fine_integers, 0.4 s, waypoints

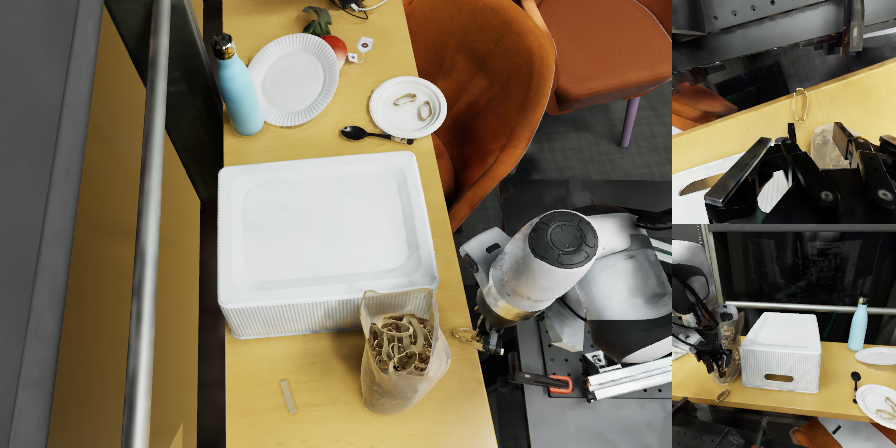R 424 70 106, 3 0 -100, 17 99 0, 45. Camera 640 332 985, 4 -44 -90, -100 -6 -1
42394,6977,10647,2617,30997,1,4498

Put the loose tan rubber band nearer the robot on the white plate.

42493,6548,8291,2821,30762,80,4427
